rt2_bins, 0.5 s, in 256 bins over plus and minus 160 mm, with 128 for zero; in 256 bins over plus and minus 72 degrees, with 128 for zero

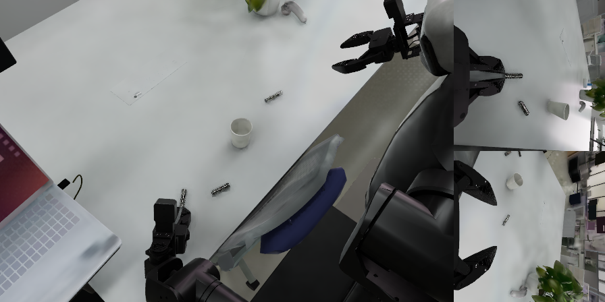R 370 -332 216, 76 23 -60, 28 -96 -2, 92. L 447 263 11, 46 -64 -62, -81 -59 0, 10. Camera 100 469 936, 35 -41 -85, -76 -65 0

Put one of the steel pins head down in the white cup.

0 128 128 128 128 128 128 0 131 108 180 136 126 121 255
